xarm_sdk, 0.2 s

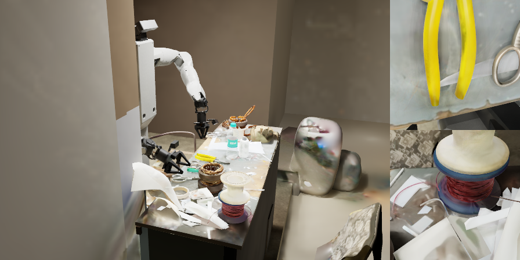R 444 -253 184, 93 -2 -37, -2 -100 -2, 89. L 358 273 142, 15 -23 -96, -11 -97 22, 44. Camera 1002 -1657 928, -32 88 -34, 94 34 0
right.set_servo_cartesian([444.1, -253.4, 184.2, -177.4, -68.5, -3.7])
right.set_gripper_position(844)
left.set_servo_cartesian([357.5, 272.9, 142.0, 167.2, -9.7, -4.5])
left.set_gripper_position(411)

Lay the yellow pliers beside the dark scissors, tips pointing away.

left.set_servo_cartesian([345.6, 284.3, 149.4, 166.9, -10.5, -3.9])
left.set_gripper_position(428)
